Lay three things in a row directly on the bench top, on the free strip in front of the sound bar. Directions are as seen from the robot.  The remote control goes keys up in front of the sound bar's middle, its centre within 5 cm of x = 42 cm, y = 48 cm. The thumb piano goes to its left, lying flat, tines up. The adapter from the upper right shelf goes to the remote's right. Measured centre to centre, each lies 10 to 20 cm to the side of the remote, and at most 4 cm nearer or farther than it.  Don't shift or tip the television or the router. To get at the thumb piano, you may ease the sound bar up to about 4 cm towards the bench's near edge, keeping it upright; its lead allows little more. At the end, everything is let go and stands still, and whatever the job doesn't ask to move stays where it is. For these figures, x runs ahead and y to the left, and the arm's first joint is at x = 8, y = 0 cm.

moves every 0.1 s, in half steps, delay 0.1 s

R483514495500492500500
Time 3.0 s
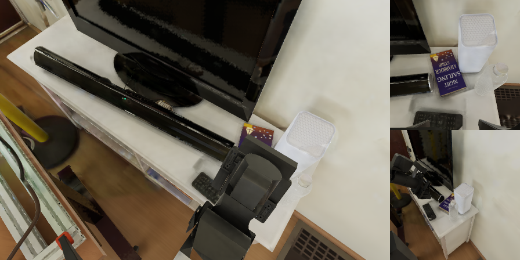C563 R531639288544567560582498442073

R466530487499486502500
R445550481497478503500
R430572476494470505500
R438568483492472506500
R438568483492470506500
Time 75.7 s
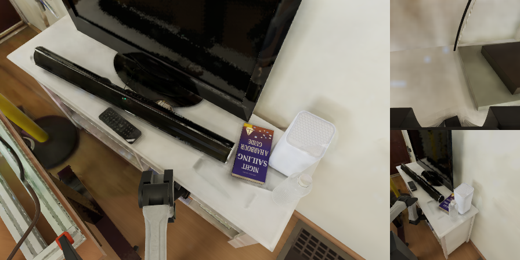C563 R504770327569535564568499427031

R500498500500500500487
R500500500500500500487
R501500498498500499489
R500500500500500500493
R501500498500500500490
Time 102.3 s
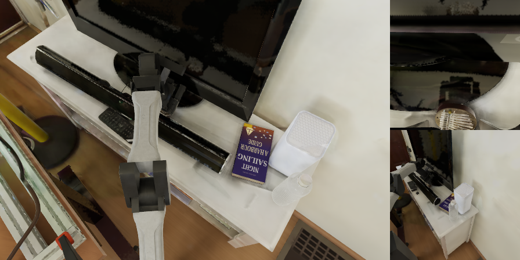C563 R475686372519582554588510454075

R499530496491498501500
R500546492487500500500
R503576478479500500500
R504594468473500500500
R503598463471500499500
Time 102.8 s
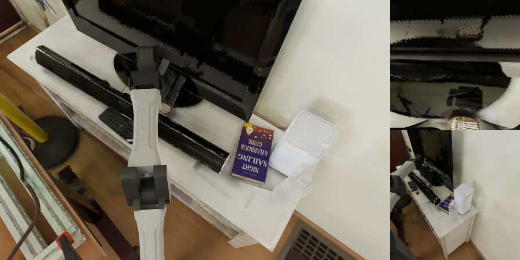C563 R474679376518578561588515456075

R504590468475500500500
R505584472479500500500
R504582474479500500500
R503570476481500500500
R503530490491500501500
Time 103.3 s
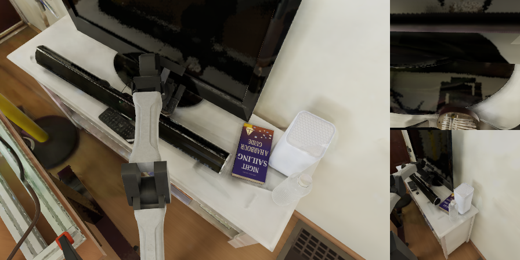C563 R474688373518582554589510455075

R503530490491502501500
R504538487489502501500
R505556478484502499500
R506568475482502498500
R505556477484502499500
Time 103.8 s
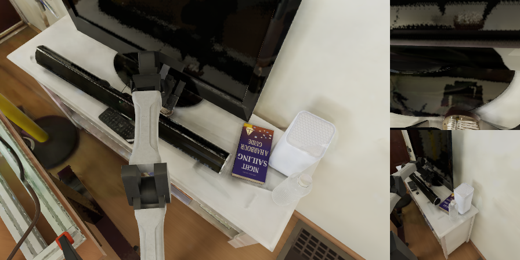C563 R474688374517582555589511455075

R505532483490502499500
R498526485491500501500
R497524484491500501500
R497524484491500501500
R495524484491500501500
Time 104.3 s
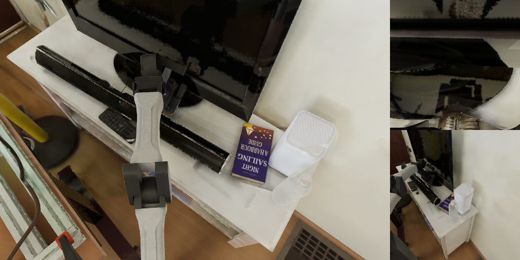C563 R476689374519582554588510454075

R493522483491500503500
R490520484491498503500
R490506493
R493494502
R496494501
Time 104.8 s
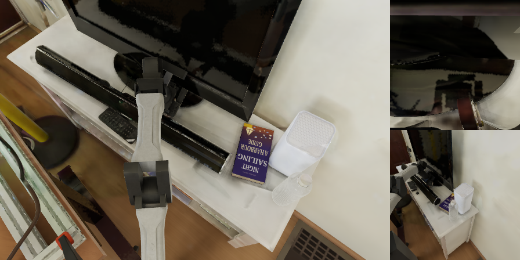C563 R476692371518585550588509454075

R497494501
R499494502
R499494502
R499494502
R499496502
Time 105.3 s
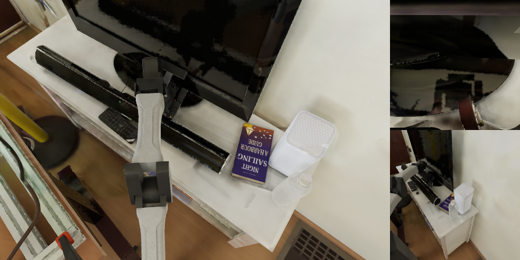C563 R476692371518585550588508454075

R499494502
R501490503504500499500
R504486501
R506474502508500496500
R506458502510498495500
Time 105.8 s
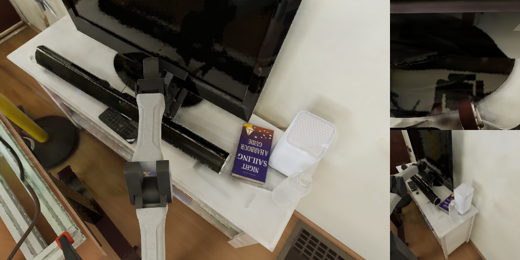C563 R476693371518585550588510453075

R505448506510498495500
R504438508510498495500
R496438511513498493500
R490442520517498493500
R481454526521498492500
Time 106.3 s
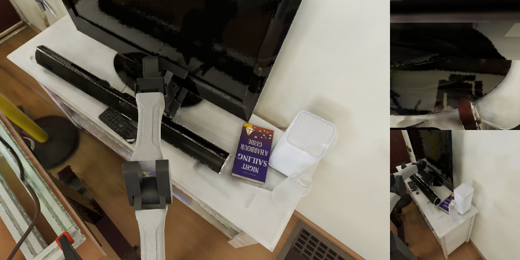C563 R476691371518584551588510453075

R473454531524500491500
R469440532526496489500
R463432530524494491500
R466424514517488493500
R468416501512484495500
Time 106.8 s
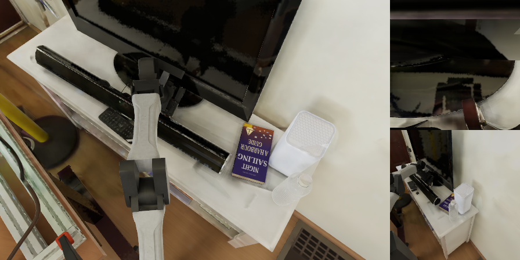C563 R475691372521582553588508453075

R469410490508480496500
R470406482503478497500
R474412483505482497500
R478422491507486498500
R480430496509490499500
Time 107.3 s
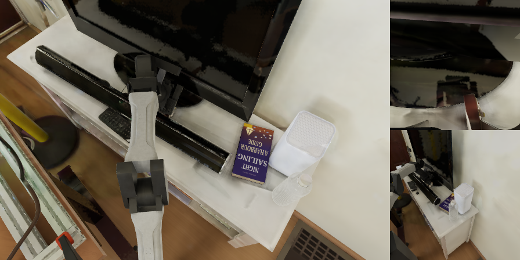C563 R473687370520583553591505458075

R483438501509492499500
R485440502511492499500
R485440502511494499500
R485444502510494501500
R487452507510496501500
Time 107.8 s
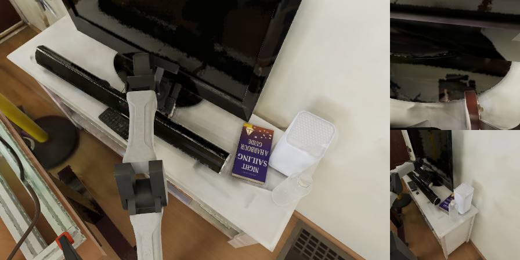C563 R472684369518582554592505461075

R498474508508498500500
R508496507
R513510506
R511510512
R507506511
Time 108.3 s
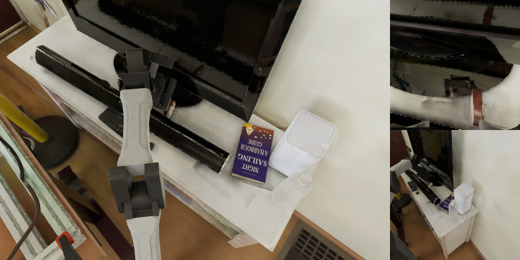C563 R469678369516581556593507464075

R505506510
R506508508
R507506504
R506506502
R506508500
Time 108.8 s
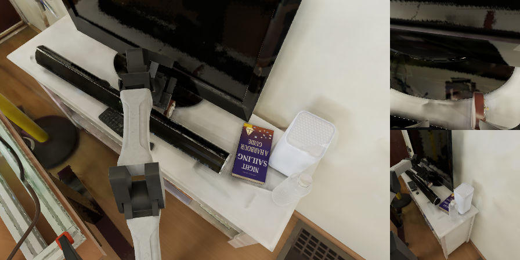C563 R469678370516580558593508465075

R506508500
R504508499
R503508499
R503508499
R501508498
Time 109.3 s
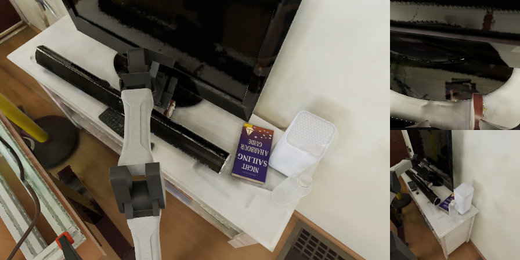C563 R470678370516580558593508464075

R501506498
R501506498
R519502491495504494500
R536494484493508489500
R556500482492512487500
R571506482490514486500
R561522488488510490500
R544536493489506494500
R521534492489502496500
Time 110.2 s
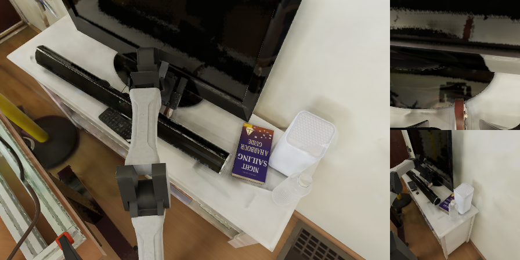C563 R479678370523580556591503458075

R505538491489500496500
R498532493490498497500
R498528493492498498500
R498520493494498498500
R498520493
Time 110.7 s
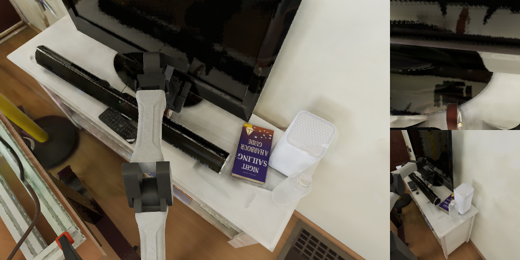C563 R482684370524581553590501457075

R498522493
R497528495494498500500
R497516501
R498506506
R497506501
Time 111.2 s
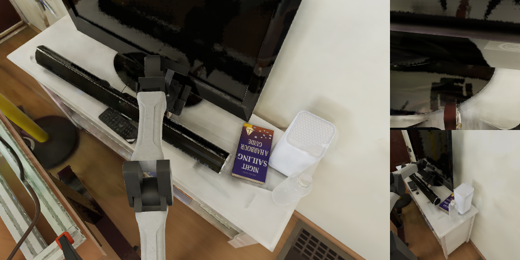C563 R482688369525583550590500457075

R497506501
R497506501
R497506501
R497506501
R497506501
R497506501
R498506499
R498506499
R498506499
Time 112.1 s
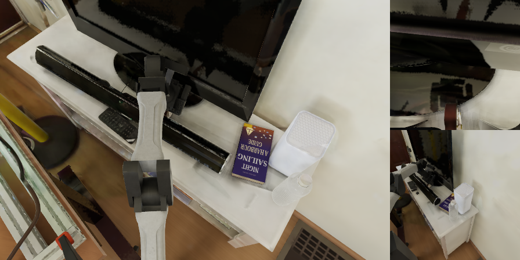C563 R482688370525583551590500457075

hold
R498504499
hold
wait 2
R500500500500500500495
R500500500500500500495
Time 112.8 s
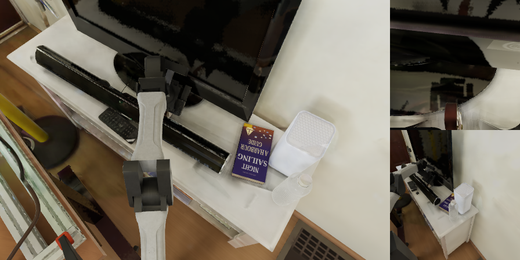C563 R481689370524583550590500457074

R500500500500500500490
R500500500500500500490
R500500500500500500495
R500500500500500500490
R500500500500500500495
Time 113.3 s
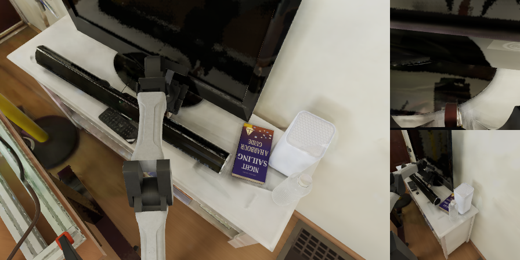C563 R481689370524583550591500457056

R500500500500500500490
R500500500500500500490
R500500500500500500490
R500500500500500500490
R500500500500500500490
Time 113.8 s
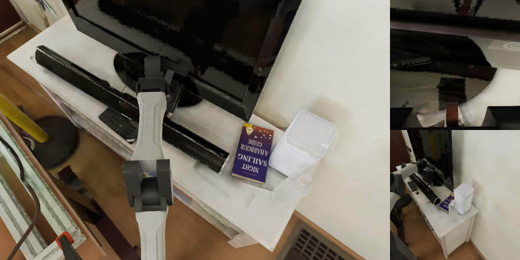C563 R481689370524583550591500457032

R500500500500500500490
R500500500500500500490
R500500500500500500495
R500500500500500500495
R500500500500502500490
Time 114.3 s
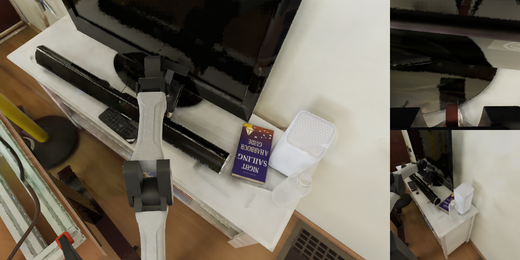C563 R481689370524583551591500458022

R500500500500502500495
R500500500500500500495
R501500498500500500495
R502478501505500497505
R502454501510502495500
R502430501513502493500
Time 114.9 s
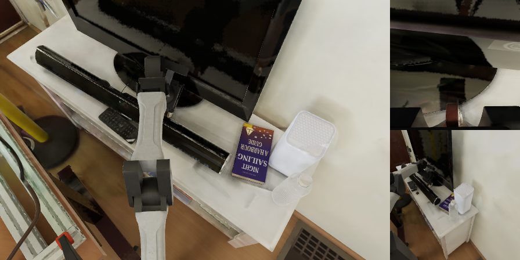C563 R481689370524583551591500458021

R502404501515502492500
R504368493516502490500
R507332485519500491500
R506336487519500491500
R504350493521500494500
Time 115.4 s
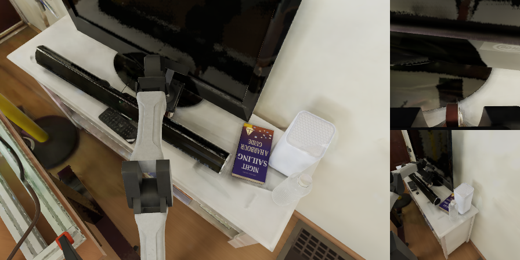C563 R482685369526582551590498457021

R509356480521500492500
R510364461518500491500
R519374441514502488500
R526374445521502486500
R533386441522502484500
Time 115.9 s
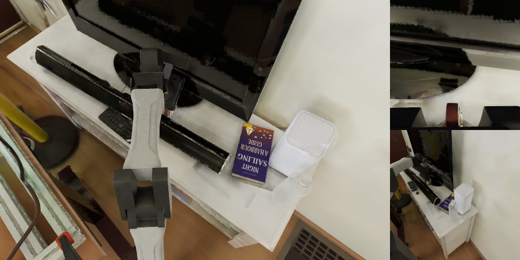C563 R484672361528581552590497458021

R538398439522502482500
R534410452522502484500
R541416450521502481500
R550420449519502481500
R551426445516504482500
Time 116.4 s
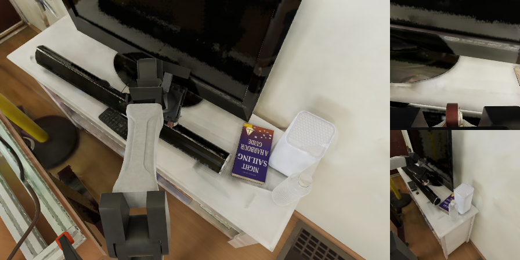C563 R488665347533578554591490459021

R554428442515504480500
R557432440513504479500
R558440430511504478500
R547442452512504483500
R547446450510504482500
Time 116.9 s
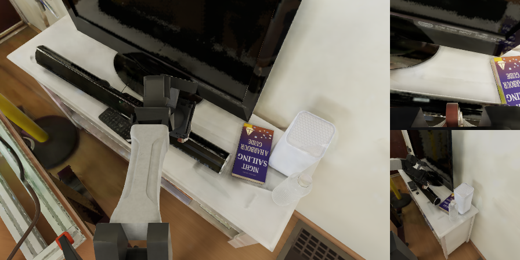C563 R497664334540576551589481458021

R550450449509502480500
R556458429505502478500
R550456440504504480500
R553456445505504478500
R555462444505504478500
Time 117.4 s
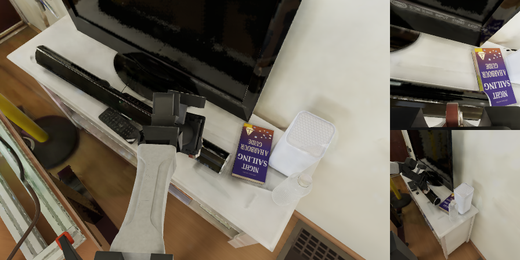C563 R504664322546575548587472459021

R560470429501504477500
R554468442502504480500
R556466448500502479500
R560470450501502477500
R560474448498502479500
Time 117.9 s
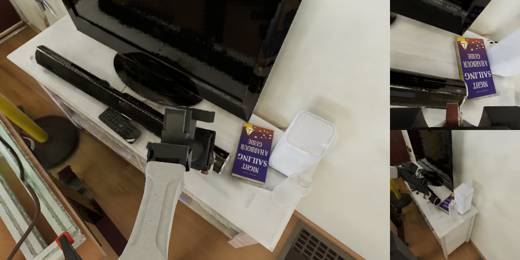C563 R514666310553574542584462461021

R567482441496504478500
R567486446495504475500
R555484459498502479500
R555488459496502478500
R559494460496502478500
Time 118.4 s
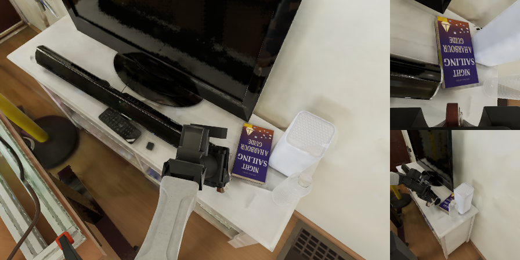C563 R525672299560573533580451464021

R553490466498502479500
R553498464496502480500
R553502471498502480500
R545502476500500481500
R540512479501502484500
